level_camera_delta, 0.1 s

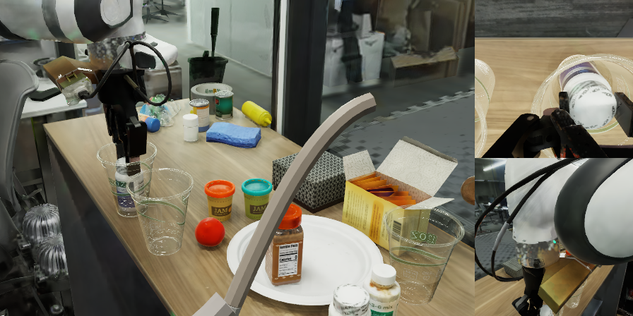R -179 385 808, 0 100 0, -49 0 87, 39. Camera 472, 0 42 91, 100 0 0

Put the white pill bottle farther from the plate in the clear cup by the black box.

R502500502500499500461
